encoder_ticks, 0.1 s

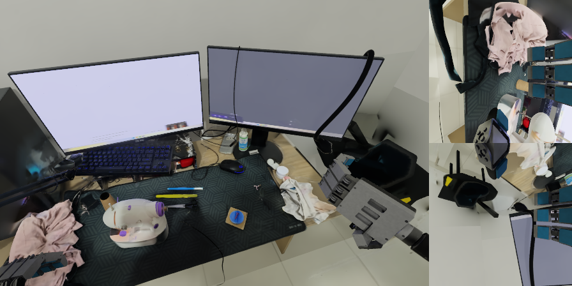R joints 103 -42 42 107 -105 -13 -106, 483 -408 227, 65 -67 -36, -73 -41 -55, 72, tips -99 -54 143, -120 -142 145, -93 -158 142, -66 -175 139. L joints -72 -57 -2 101 124 -115 65, 286 408 117, 52 -10 -85, 65 69 31, 53, tips -101 61 138, -108 129 141, -79 143 138, -50 154 133. Torso joints 525. Base. Camera 128 1 743, 75 1 -66, 0 -100 -1
3218,1568,2524,3269,849,1895,847,72,-99,-54,143,-120,-142,145,-93,-158,142,-66,-175,139,1230,1405,2022,3197,3464,739,2783,53,-101,61,138,-108,129,141,-79,143,138,-50,154,133,525,0,0,2048

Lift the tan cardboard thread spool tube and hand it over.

3218,1568,2524,3269,849,1895,847,74,-100,-54,142,-120,-141,145,-92,-158,142,-66,-175,139,1230,1405,2022,3197,3464,739,2783,55,-101,61,138,-108,129,140,-79,142,138,-50,153,133,525,0,-1,2046
